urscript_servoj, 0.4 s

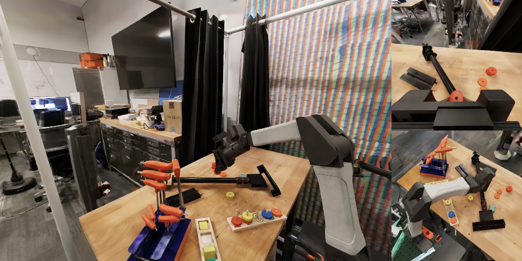R joints -19 107 84 -19 -22 -18, 483 -114 94, 77 12 -62, 15 -99 -1, 32. Camera 62 454 470, 69 -68 -24, -71 -71 -2
servoj([-0.3321, 1.8644, 1.4617, -0.3284, -0.3768, -0.3090])
rq_move(146)

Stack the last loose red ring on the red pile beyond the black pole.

servoj([-0.3713, 2.0109, 1.6662, -0.3100, -0.2063, -0.1544])
rq_move(183)
